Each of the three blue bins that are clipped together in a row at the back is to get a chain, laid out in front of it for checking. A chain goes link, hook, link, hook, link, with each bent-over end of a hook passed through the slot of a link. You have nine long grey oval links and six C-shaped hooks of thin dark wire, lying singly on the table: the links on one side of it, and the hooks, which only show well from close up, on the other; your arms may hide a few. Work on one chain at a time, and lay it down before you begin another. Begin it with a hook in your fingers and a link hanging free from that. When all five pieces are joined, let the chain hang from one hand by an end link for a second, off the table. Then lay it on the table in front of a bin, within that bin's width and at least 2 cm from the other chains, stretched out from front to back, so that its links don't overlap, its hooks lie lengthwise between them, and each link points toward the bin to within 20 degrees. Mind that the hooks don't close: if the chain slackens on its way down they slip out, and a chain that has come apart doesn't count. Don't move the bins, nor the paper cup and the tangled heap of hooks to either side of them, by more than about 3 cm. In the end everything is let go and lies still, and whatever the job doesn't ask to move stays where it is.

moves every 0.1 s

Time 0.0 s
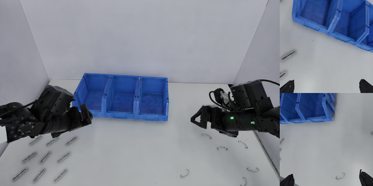C540 R555623356457574552588546509094 L448627361518572567592463515094

R505501499498502499460 L497500498498503504460
R510502499496504498460 L494501495495506507460
R524507495490508495460 L487507487489515516462
R535510493486512492460 L481510482484522522487
R553518487479518489465 L473522471476534529492
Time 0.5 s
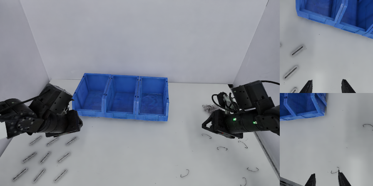C540 R560627354463581546591542499025 L443630357515581556597477508043

R563524481475522487482 L467536460469543533500
R570539469470525485500 L464556449464548532500
R572551459467526484500 L464567443462550528500
R566561451467524485500 L471568447466544519500
R562572444466523486500 L475569451470538513500
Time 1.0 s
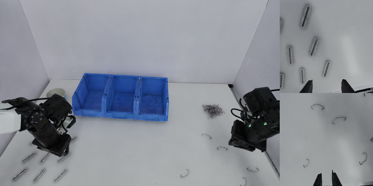C540 R584642344488597523590521461016 L430652341500599513593505464043

R549571447470519488500 L485553466479528507500
R539563456476516490500 L493539481487520502500
R526547472485510493500 L501522495495512498500
R518535485492507494500 L504513502499507497500
R511522497498504496500 L503506502500504497500
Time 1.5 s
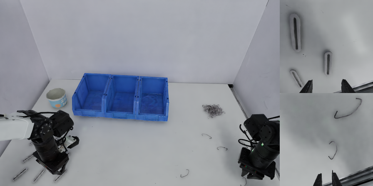C540 R595663329498600496584500446016 L427665334496600498584502446043

R508514501500503497500 L503503501500503498500
R507508502501503497500 L502502499
R507504500500503497500 L501502499
R506503498499502497500 L500502498
R506503497498502497500 L500502498
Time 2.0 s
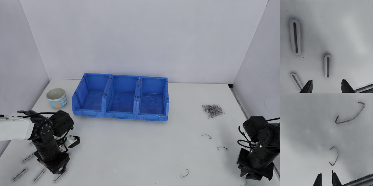C540 R596665331499600498583500445016 L428665335497600499584502445043

R506503496498502498500 L500502498
R506503496498502498500
R505502496498502498500
R504501497
R502501498
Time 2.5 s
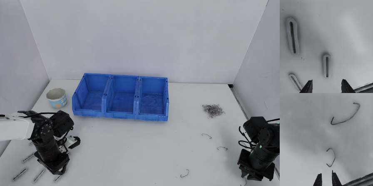C540 R597666330500600497583498444016 L428666334498600498583500444043

R501500498
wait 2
R501502499 L500502499
R502505499 L500505499
R505512497500501500500 L499511498
R507518497 L500517497500499500500
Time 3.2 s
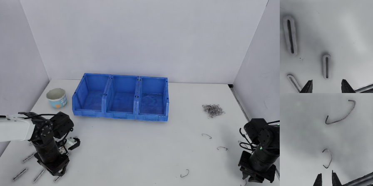C540 R598668328501600495581496442016 L427667333498600497583500444043

R508521498501501500500 L500519498
R507520502 L501519500
R504514505504498500500 L503514503502499499500
R502509508504497500500 L504511504503499498500
R501504508504497500500 L504508504503499498500
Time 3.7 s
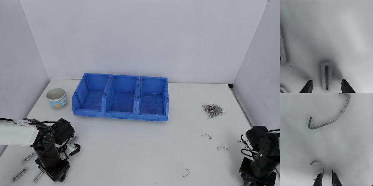C540 R600674327501600494579496439016 L426674332497600496583500444043

R500501507503497500500 L503507503
R500501505502497500500 L503505503
R500500504502497500500 L503504503
R500500503501497500500 L502503502
R500500502 L503503502
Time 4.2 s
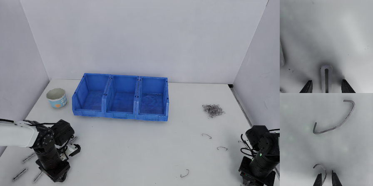C540 R601674328501600496580497440016 L427675332498600497583500444043

L503503502
L502503502
L503503503
L503503503
L503503503
L502503502
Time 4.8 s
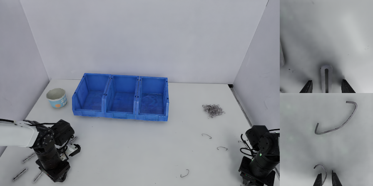C540 R601674328501600496581497442016 L427675332498600497583500444043

R499500501 L503503503501499500467
R499500502 L503503503501499500467
R499502502 L502503502501499500478
R499502502 L501500500
R499503503
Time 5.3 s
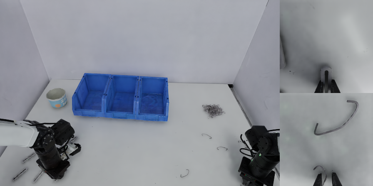C540 R601675328501600496581497442016 L427675333499600498583500444012

R499505502
R499504501
R499504500
R499504501
R499504501
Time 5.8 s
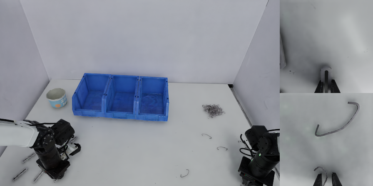C540 R601675328501600496581497442016 L427675333499600498584500445012

R499504501501501501490
R499504501501501501490
R500504499500501500495
R500504497
R500504497
R500504497
R500504497
R500504497
R500504497
R500504497
R500504497
R500504497
R500504497
R500504497
R500501497 L500498500
R500498497 L500495500
R497490503502497499500 L504489503501500499500
R495483509505494498500 L507482506503501497500
